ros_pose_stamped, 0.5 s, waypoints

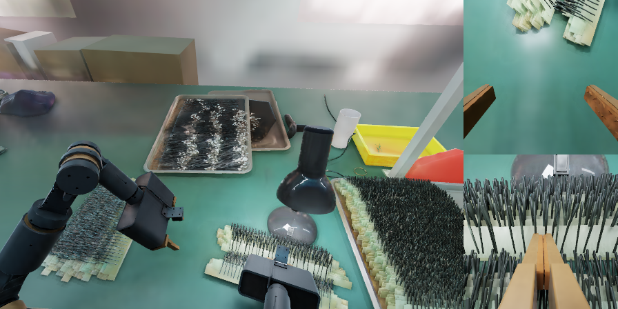R 513 -120 24, 70 -22 -68, -30 -95 0, 0. L 565 132 72, 2 -44 -90, -100 -3 0, 72. Base. Camera 266 0 573, 77 -1 -64, 0 -100 1
right_pose: {position: {x: 0.5135, y: -0.1195, z: 0.0244}, orientation: {x: 0.905, y: -0.140, z: 0.398, w: 0.060}}
right_gripper: {position: 0.0000}
left_pose: {position: {x: 0.5646, y: 0.1319, z: 0.0725}, orientation: {x: 0.700, y: -0.677, z: 0.164, w: 0.159}}
left_gripper: {position: 0.0720}
base: {forward: 0.0000, left: 0.0000, turn_left: 0.000}

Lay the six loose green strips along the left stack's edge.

right_pose: {position: {x: 0.5064, y: -0.1181, z: 0.0173}, orientation: {x: 0.905, y: -0.139, z: 0.398, w: 0.061}}
left_pose: {position: {x: 0.5647, y: 0.1320, z: 0.0725}, orientation: {x: 0.701, y: -0.676, z: 0.164, w: 0.159}}
left_gripper: {position: 0.0715}
base: {forward: -0.0001, left: 0.0002, turn_left: 0.000}
